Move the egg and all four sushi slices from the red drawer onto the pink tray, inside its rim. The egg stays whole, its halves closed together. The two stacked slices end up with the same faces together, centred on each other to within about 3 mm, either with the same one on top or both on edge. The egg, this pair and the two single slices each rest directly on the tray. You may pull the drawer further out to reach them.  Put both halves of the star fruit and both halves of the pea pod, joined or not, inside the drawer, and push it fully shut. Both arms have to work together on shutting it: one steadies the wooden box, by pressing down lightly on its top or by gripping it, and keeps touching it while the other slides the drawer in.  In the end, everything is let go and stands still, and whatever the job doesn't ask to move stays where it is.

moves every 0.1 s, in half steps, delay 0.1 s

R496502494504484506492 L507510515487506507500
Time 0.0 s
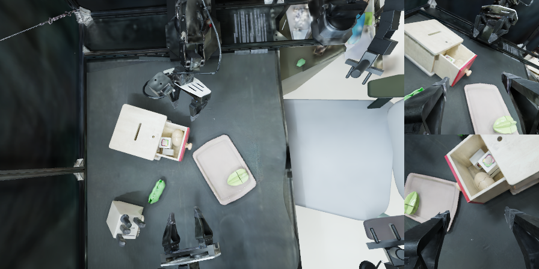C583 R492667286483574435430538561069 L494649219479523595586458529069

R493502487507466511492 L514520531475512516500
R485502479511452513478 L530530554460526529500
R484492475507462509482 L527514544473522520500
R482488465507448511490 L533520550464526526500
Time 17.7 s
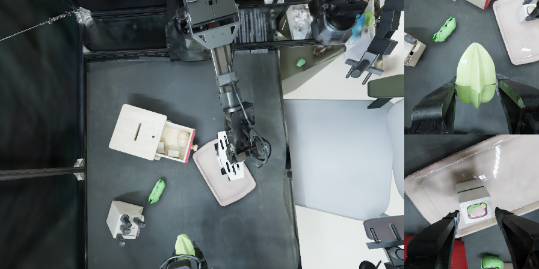C583 R523694250490598483521485403044 L495654195483582555595500530044

R504494498
R502494496
R500492496
R500494498
R500494498
R500494496
R500494496
R500494498
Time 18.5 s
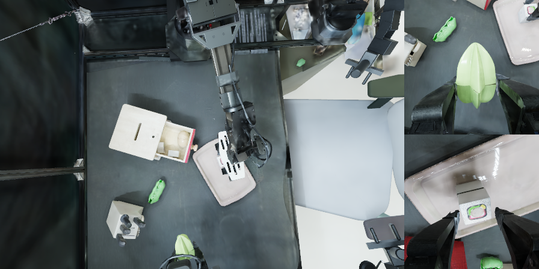C583 R523694250490598483521485403044 L495654195482582555595500530044

hold
hold
hold
hold
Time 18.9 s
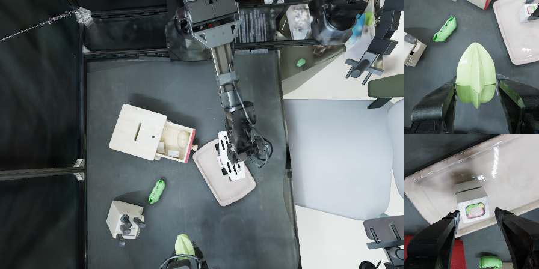C583 R523693249490598482521485404044 L495654195482582555595500530044

R500474502
R500448502
R489418507502504498487
R477400514504508494487
R433426536509524485463
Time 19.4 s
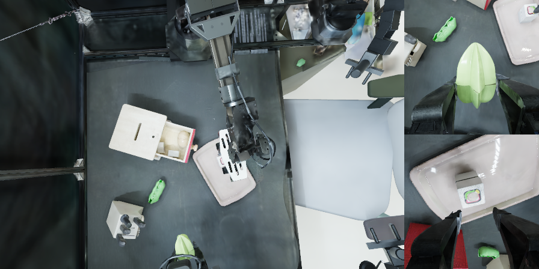C583 R523683250491598483521485403035 L495654195482582555595500530044

R388462553516540477469
R357494565522548473483
R353508572526548472500
R377512568524542474500
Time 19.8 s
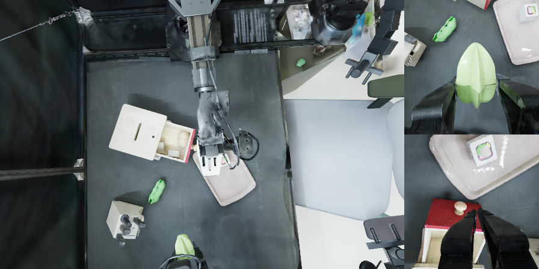C583 R506674258501600491498491400000 L495654195482582555595500530044

R398514563522538477500
R429512547515526483500
R451516537513518487500
R476514524509510491500
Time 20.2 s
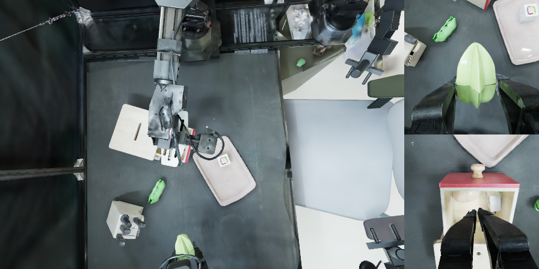C583 R489674266512599498478501403000 L495654195482582555595500530044

R489514517508506495500
R497514512506502496500
R497514510
R497514510
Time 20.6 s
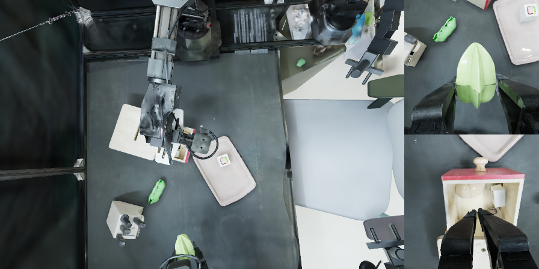C583 R487674268514599500475503403000 L495654195482582555595500530044

R495514510
R495514510
R498510506
R498510504
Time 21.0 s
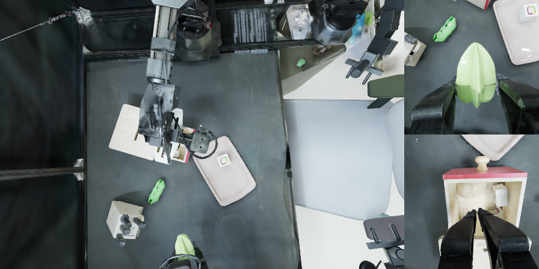C583 R487674268515599500475504403000 L495654195482582555595500530044

R500508502
R500506500
R500504500
hold
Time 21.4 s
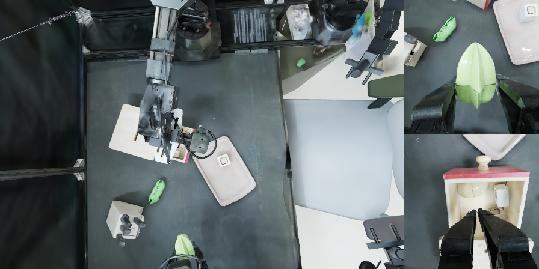C583 R487675269515599501475505403000 L495654195482582555595500530044

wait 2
R508522503504500500500
R514544507506500500500
R520554507508498501500
R522556507508498501500
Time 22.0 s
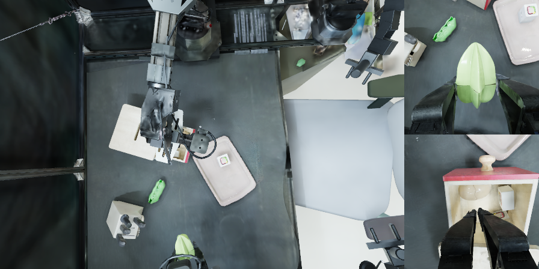C583 R487680270516599504474508404000 L495654195482582555595500530044

R518546505506498500500
R512536503
R508532501
R508528499
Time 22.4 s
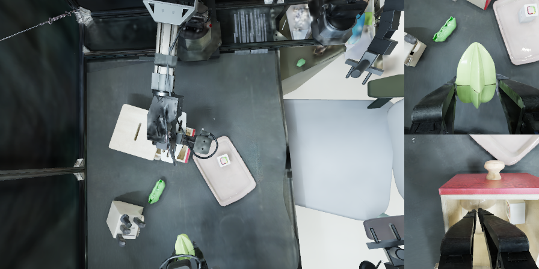C583 R489687271516599507474511404000 L495654195482582555595500530044

R506518498
R508508501
R510504501
R508504501
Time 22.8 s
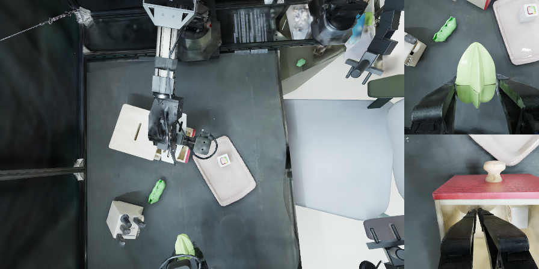C583 R488690270515599507474511404000 L495654195482582555595500530044

R510504501
R508504501
R496504502500498506500
R482502501499498512500
R470500498499498516500
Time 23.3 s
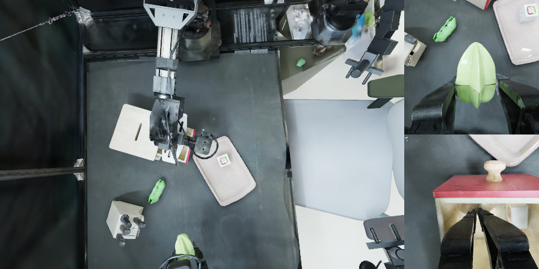C583 R488691270514599507475510404000 L495654195482582555595500530044

R466500498499500518500
R476498498499500512500
R488498499
R500482498
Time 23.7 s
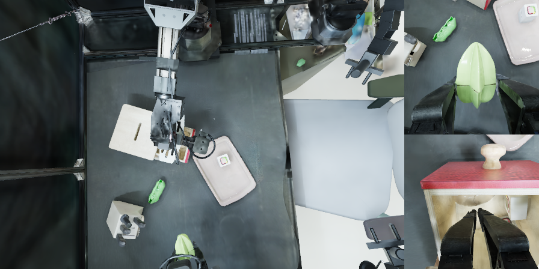C583 R484691270506600507475508404000 L495654195482582555595500530044

R508464499
R516472497498502494500
R523478489495500488500
R515492487493502491500
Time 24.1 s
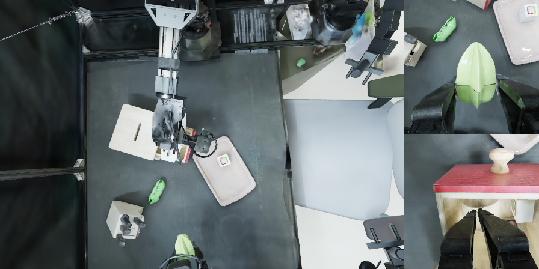C583 R486690272508599510475512404000 L495654195482582555595500530044

R503502488494502496500
R499502490
R498500494
R498500496
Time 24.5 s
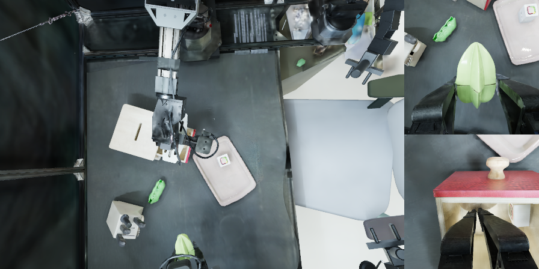C583 R488691271511599508475510404000 L495654195482582555595500530044

hold
R486500497498500506500
R474498494497500512500
R464500496497500516500
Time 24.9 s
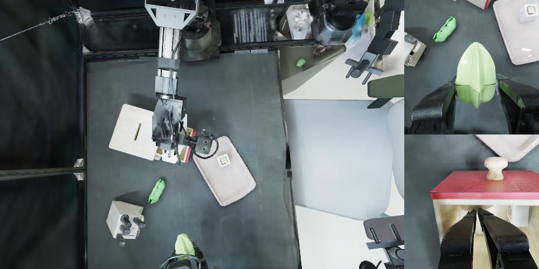C583 R487691270509599507475509404000 L495654195482582555595500530044

R462500497499500518500
R472498498499502512500
R484498499500500506500
R494480500
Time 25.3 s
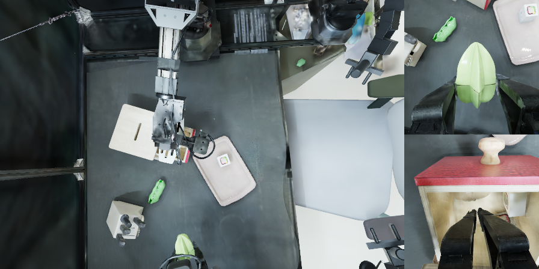C583 R482691270501600507475507403000 L495654195482582555595500530044

R496464498500502500500
R507458492506502500500
R511456483510502503500
R511466483506500504500
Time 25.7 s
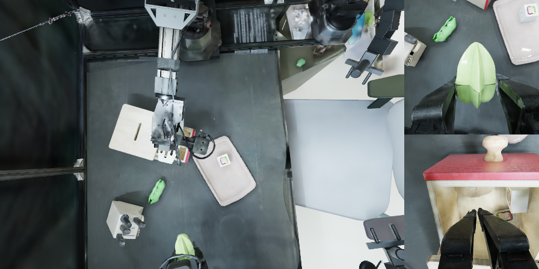C583 R483688271502599511474511404000 L495654195482582555595500530044

R507482488
R499488490
R495490492
R495490492
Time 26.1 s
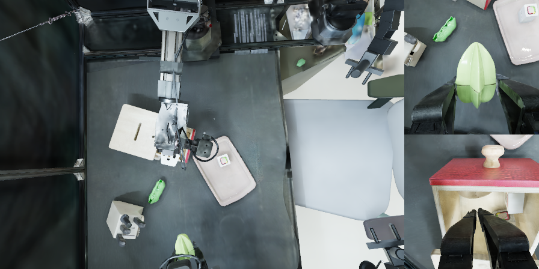C583 R484686270501599514475514404000 L495654195482582555595500530044

R495490490
R495492492
R498494496
hold
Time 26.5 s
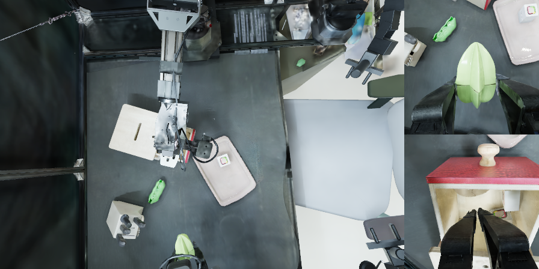C583 R484685269500599513474513404000 L495654195482582555595500530044

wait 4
R522504505495502486500
R541508511490502473500
R539514513490502473500
R527514512491502479500
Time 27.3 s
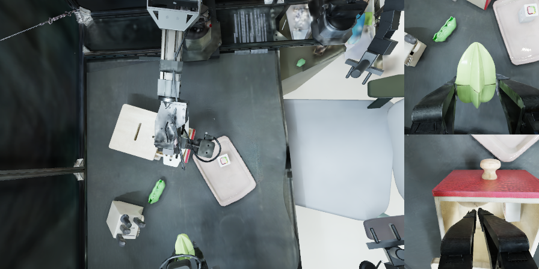C583 R489687269509599510475512404000 L495654195482582555595500530044

R511518509497502490500
R503520508
R501516508
R499512508
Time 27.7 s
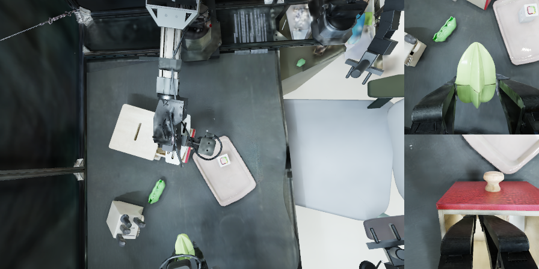C583 R491689269515599507475510404000 L495654195482582555595500530044

R499508508
R499510510
R499508510
R499508510
R499506508
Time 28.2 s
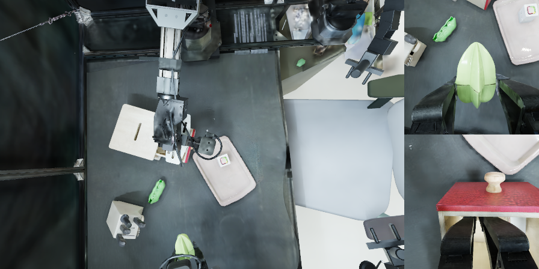C583 R491690270515599507475511404000 L495654195482582555595500530043

R498504504
R498504504
R498504504
R498502504
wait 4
R488500499500500506500
R476500498499500512500
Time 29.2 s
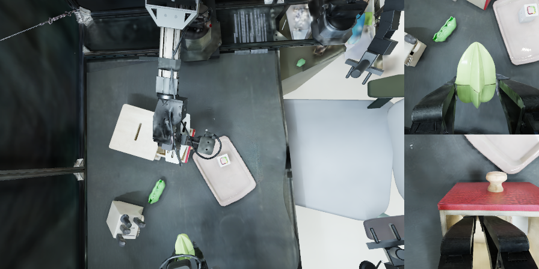C583 R491690270515599507475511404000 L495654195482582555595500530043

R470500498499500516500
R468502498499500518500
R480498497497500512500
R490498497498500506500
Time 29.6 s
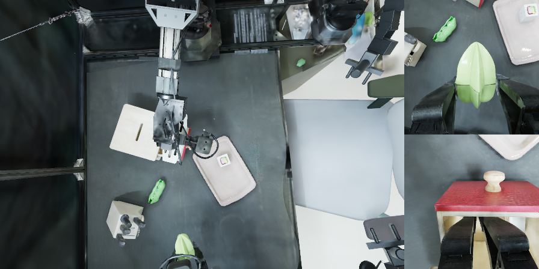C583 R486691271507599508475509404000 L495654195482582555595500530043

R498496496
R500498496
R500496496
R500496494
R498496496
R500496496
R500496496
R500498496
R512494497498502498500
R526492498498502494500
R534490496499502490500
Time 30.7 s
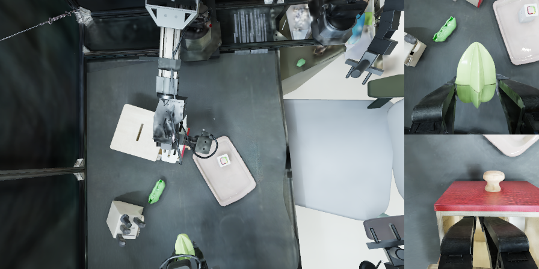C583 R486691271507599508475509404000 L495654195482582555595500530043

R540492497499500488500
R532494498499498492500
R524494500
R516476499
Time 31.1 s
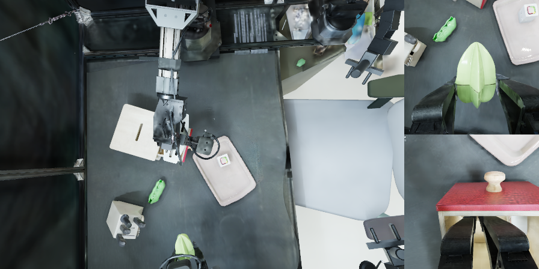C583 R489691271511599507473510404000 L495654195482582555595500530043

R510458495500496500500
R503452492502496502500
R493452484502498504500
R493462480
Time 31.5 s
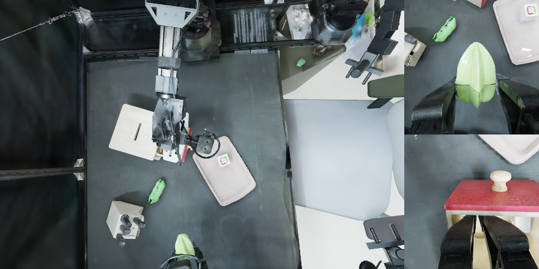C583 R489687272511599512474514404000 L495654195482582555595500530043

R501474482
R503482484
R503484484
R503484484494500500500
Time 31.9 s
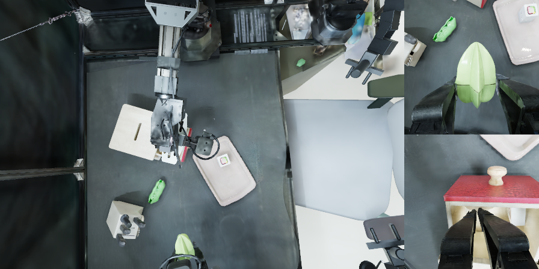C583 R488685271510599512475515404000 L495654195482582555595500530043

R505490490
R505492492
R504494494
R502496498
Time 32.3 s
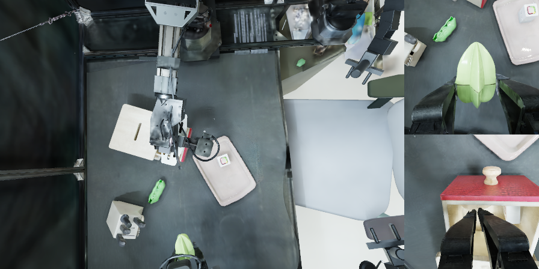C583 R488684270510599511474513404000 L495654195482582555595500530043

R500496498
R502496498
hold
R510498495499500508500
R521498491499498514500
R529498490499498518500
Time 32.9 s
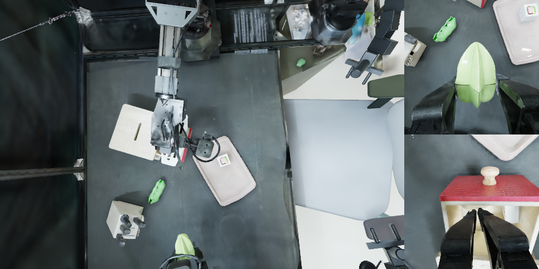C583 R488684269508599511473513404000 L495654195482582555595500530043

R527500490499496518500
R515500491497498512500
R506500494
R486502503500500494500
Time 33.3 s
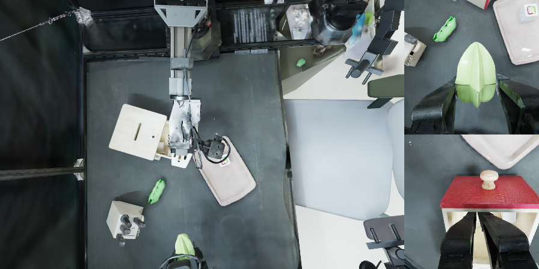C583 R492684268499599510473510404000 L495654195482582555595500530043

R467500510501500486500
R461502513501502482500
R457500515501504484500
R473502514501502490500
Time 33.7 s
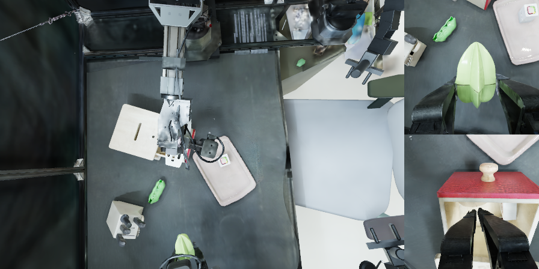C583 R489684269507599510475511404000 L495654195482582555595500530043

R487502511
R495502508
R497506510
R497506510
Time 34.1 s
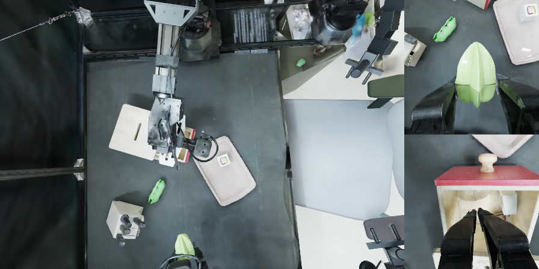C583 R487683269510599509475511404000 L495654195482582555595500530043

R495504510
R498504506
R496502504
R496502504
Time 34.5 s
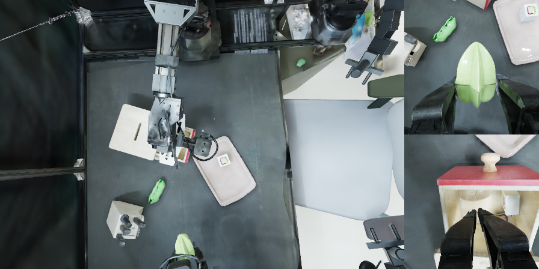C583 R486684270510599510475512404000 L495654195482582555595500530043

hold
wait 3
R512510503498500496500
R524520504494500494500
R522524503494500494500
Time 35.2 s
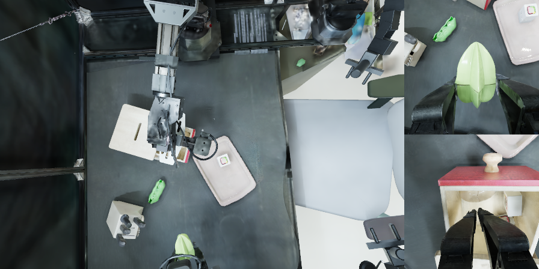C583 R487685270512599509475512404000 L495654195482582555595500530043

R518524499
R512524501
R508526501
R506520500
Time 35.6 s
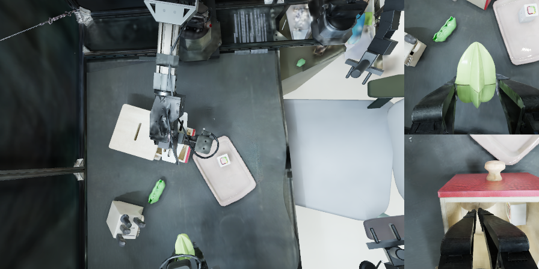C583 R489688271514599506474509404000 L495654195482582555595500530043

R506516500
R508514503
R508514503
R498514504504500504500
R488514503503500510500
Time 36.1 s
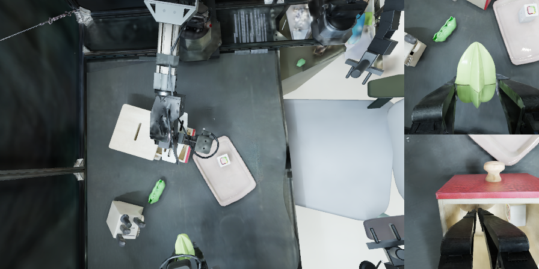C583 R488689270513599505474509404000 L495654195482582555595500530043

R482512501503498512500
R480510501503498514500
R490508501501498510500
R500508498
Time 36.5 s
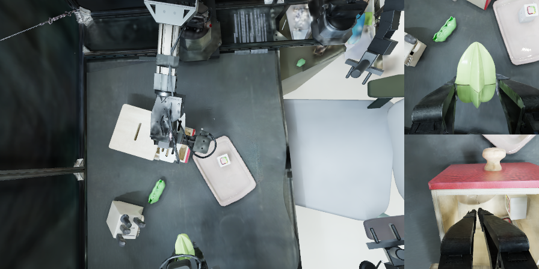C583 R485689271507600506474507404000 L495654195482582555595500530043

R504490500
R506474500502500504500
R504464496506500498500
R503454488507500492500
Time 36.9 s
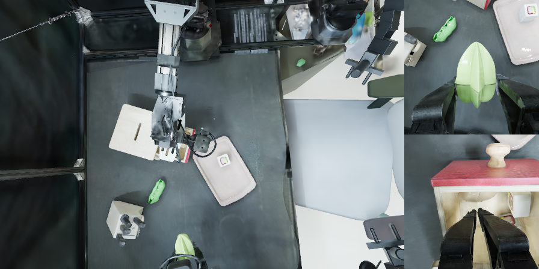C583 R484689272505600508474509404000 L495654195482582555595500530043

R501466488505500492500
R497482490
R495496492
R497500492
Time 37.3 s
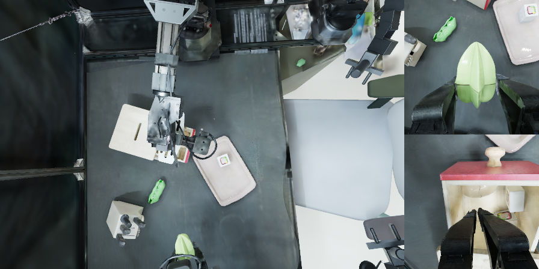C583 R485684271509599511475513404000 L495654195482582555595500530043

R497500492
R497500492
R498500494
R498502496
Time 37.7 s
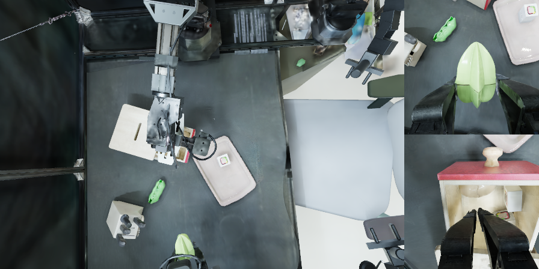C583 R485684270509599511475513404000 L495654195482582555595500530043

hold
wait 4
R516508503494500500500
R532518504490500497500
R534524504492500497500
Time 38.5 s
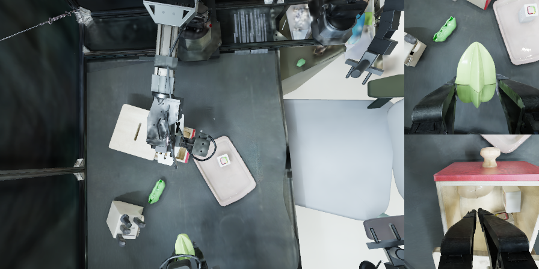C583 R485685270509599509474511404000 L495654195482582555595500530043

R532518504492500497500
R522518505
R514520505
R512512505
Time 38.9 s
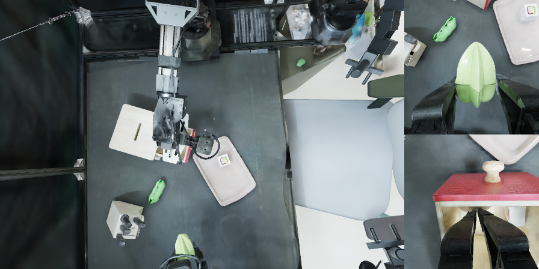C583 R488690270510599506474508404000 L495654195482582555595500530043

R512508507
R509506509
R509506509
R501504508502498504500
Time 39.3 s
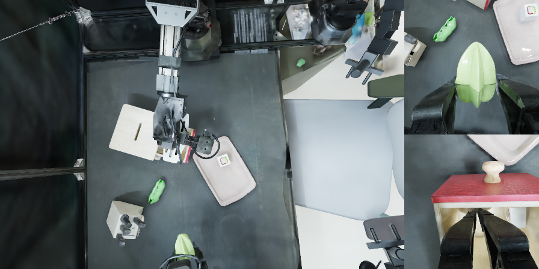C583 R489691270510599505473507404000 L495654195482582555595500530043

R492502505501498508500
R492498503502498506500
R494498504
R496498502
